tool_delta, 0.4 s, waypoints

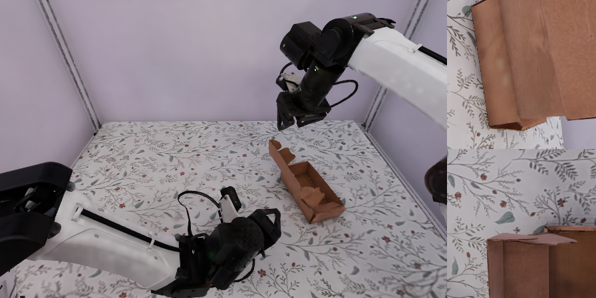R 160 331 486, -14 93 35, 96 4 28, 52. L 98 458 305, 61 28 74, 48 -88 -6, 39. Camera 578, -1 64 77, 100 2 0

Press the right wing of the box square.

R500500500500500500499 L519496455502499502499
